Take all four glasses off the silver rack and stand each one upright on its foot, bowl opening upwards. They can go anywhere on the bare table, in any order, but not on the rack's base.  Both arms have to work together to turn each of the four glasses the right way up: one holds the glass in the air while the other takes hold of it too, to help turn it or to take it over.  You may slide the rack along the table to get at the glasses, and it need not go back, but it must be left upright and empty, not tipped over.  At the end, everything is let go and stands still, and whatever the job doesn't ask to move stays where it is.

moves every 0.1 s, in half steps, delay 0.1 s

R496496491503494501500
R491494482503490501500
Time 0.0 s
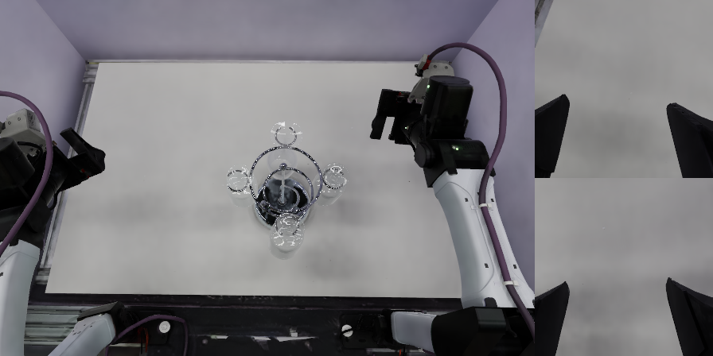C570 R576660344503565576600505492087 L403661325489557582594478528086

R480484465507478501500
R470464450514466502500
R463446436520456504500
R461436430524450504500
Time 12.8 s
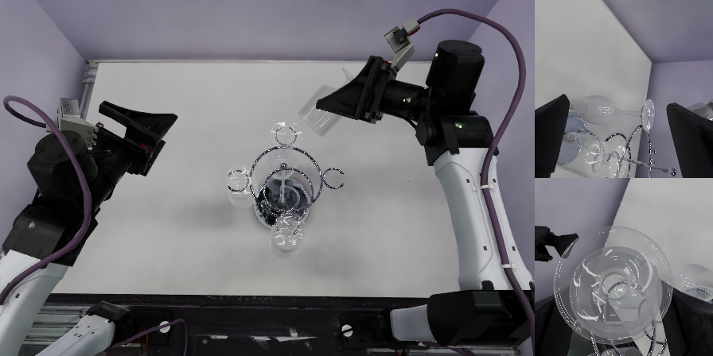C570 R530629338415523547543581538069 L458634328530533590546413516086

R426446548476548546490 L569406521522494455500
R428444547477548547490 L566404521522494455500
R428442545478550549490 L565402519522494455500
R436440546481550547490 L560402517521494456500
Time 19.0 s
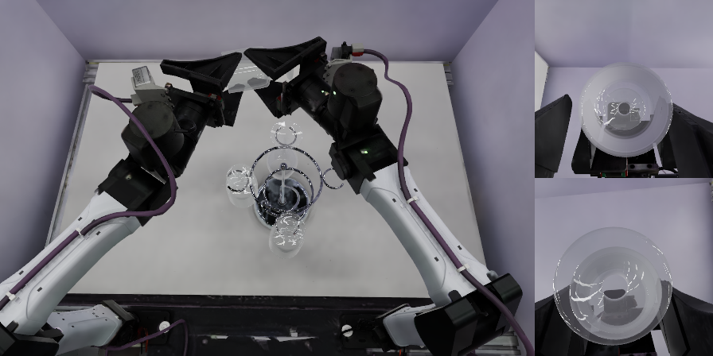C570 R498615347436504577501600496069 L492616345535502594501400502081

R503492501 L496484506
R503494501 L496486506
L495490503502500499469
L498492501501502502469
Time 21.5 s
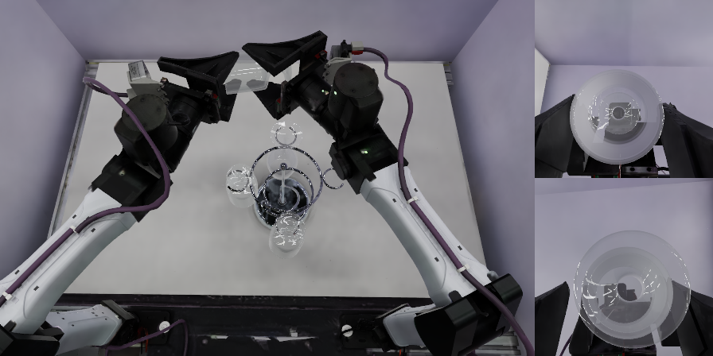C570 R498614346435502576500600498086 L489615345538503592502400503069

R530506474 L416536497504502530490
R541510470 L437560509501504542490
R550520466495504498500 L459580512497508553490
R567522464495504498500 L463602521496510564490
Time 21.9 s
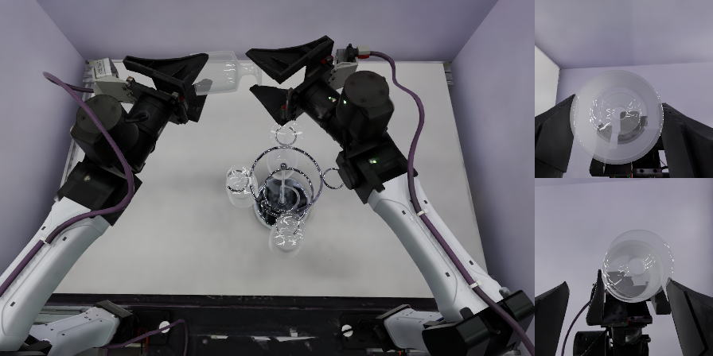C570 R500612341434500575499600499087 L478614345540502592510401498068

R577514462497504499500 L462614526495510570490
R572524464493502499500 L468610525496514567490
R561548470487496496500 L474598524499516565490
R558566482481494494500 L473582522503518564490
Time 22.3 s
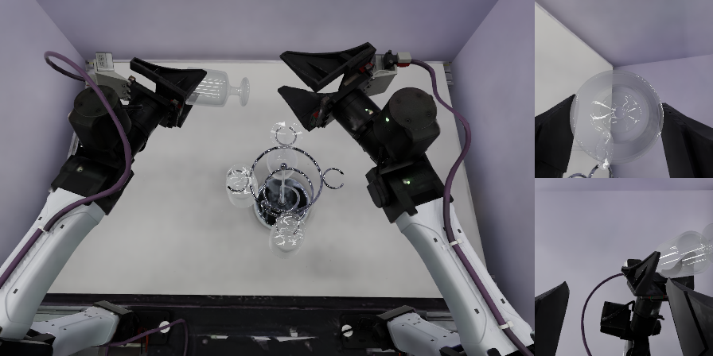C570 R512605336438493578497600506087 L472627348541517590536407501068

R563572491477494494500 L470568524506518562490
R564572497477494494500 L469556527508518561490
R564568497478492496500 L468546530510518560490
R561570501476490496500 L468542530512518559490
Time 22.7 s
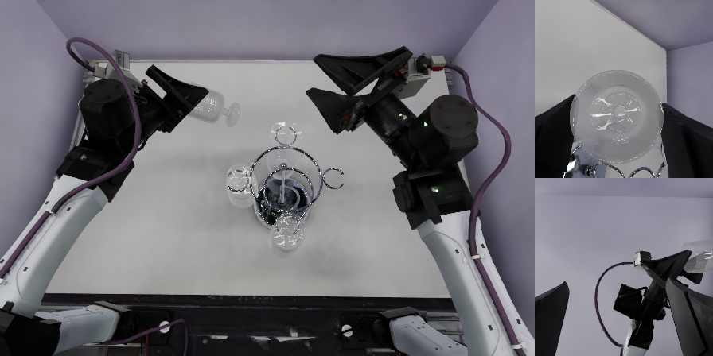C570 R525605334439492579498600509087 L467644351541534584564423500068

R560572504474490497500 L466546530512518559490
R538570504475490499500 L464550531510518560490
R513568503475490499500 L462552532511518562490
R494568501473490500500 L463552534511518562490
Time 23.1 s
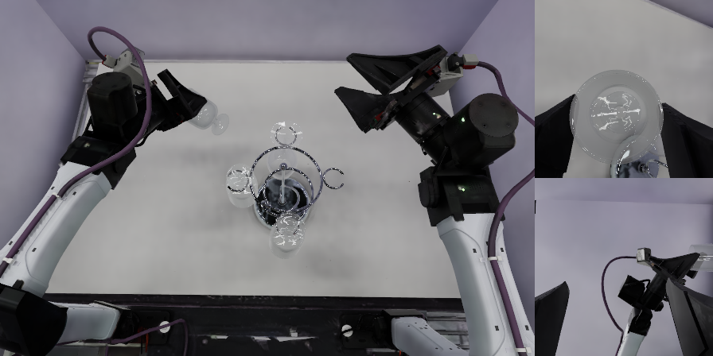C570 R536605334439493579499600509087 L463652354539543581580440494068

R490566503474492502500 L461550533511516562490
R492566506474494502500 L456554538509514563490
R493566508474496502500 L453556539510512564490
R495560507476496501500 L454566538512510559490
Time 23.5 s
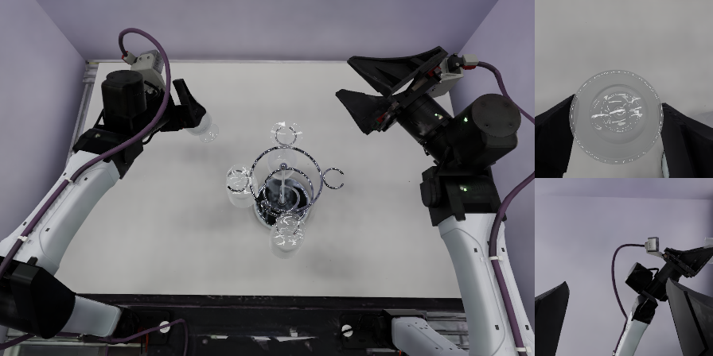C570 R536606334437494578500600507087 L459664357534554577593466483068

R496548506480498501500 L454572534512510555490
R496530506487498500500 L460574531510508547490
R499518507492500502500 L469554527511504535490
R498510505 L473552522510500524490
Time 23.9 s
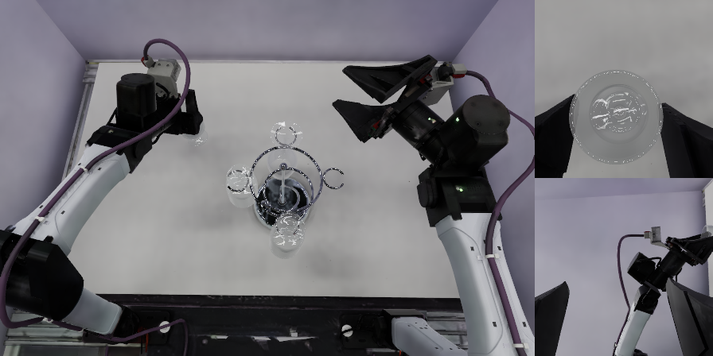C570 R536612334436500577500600499087 L455675360527561575596487476068

R497504504 L479546520511498517490
L482542518512498514490
R501496502 L485540519511496513490
R502496504 L486536516510496511490
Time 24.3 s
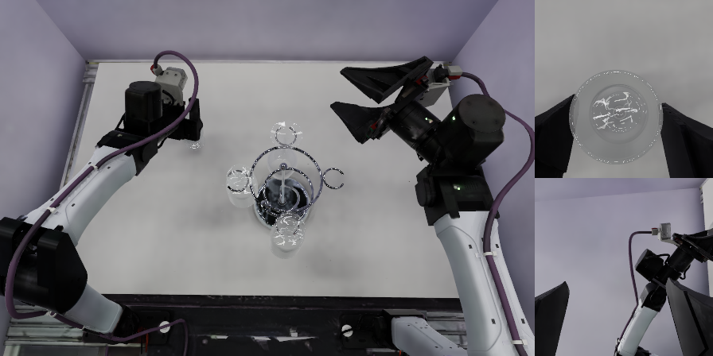C570 R535614334436502577499600497087 L453683360525562574596494473068

R504496503 L486528516511496508490
R504496503 L487522515511496508490
R503494501 L487520515511496508490
R503494501 L487522515508496507490
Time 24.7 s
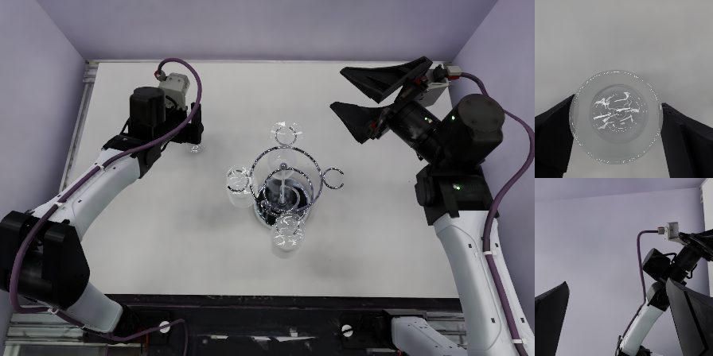C570 R535614334436502577499600497087 L453687361524562575596495473068

R503494501 L487524513508496507490
R502494499 L488522513506496508490
R502494499 L487516511506496508490
R502496499 L487514509506496508490
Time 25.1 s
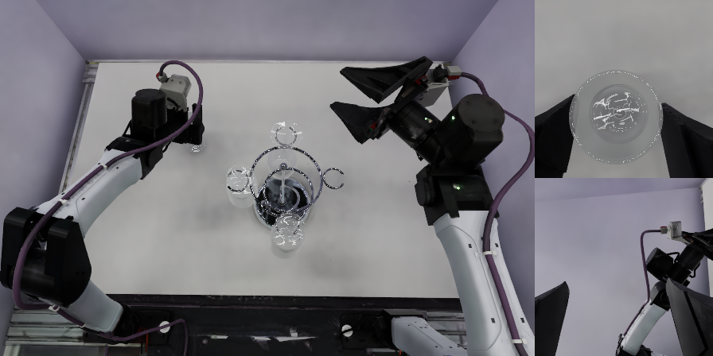C570 R535614334436502577499600497087 L453688362524561576596496473068

R502496499 L486514507504496507490
L487514504504494507490
L487514504504494507490
L487514504504496507490
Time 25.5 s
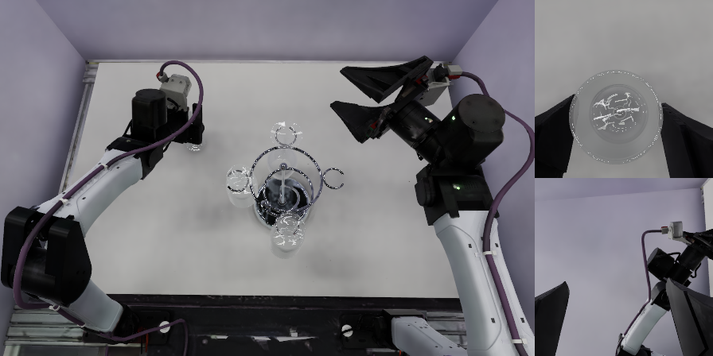C570 R535613334436501577499600498087 L453688362524560576596497473068

L489514501501496506490
L493512499
L496512496
L498512492
